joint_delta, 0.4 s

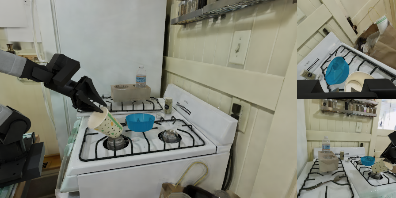R joints 27 49 23 -10 56 66, 273 7 151, 78 -53 -33, -62 -57 -55, 26. Camera 175 -539 367, 44 84 -31, 89 -45 4

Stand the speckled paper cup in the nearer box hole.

R480525492551474478501
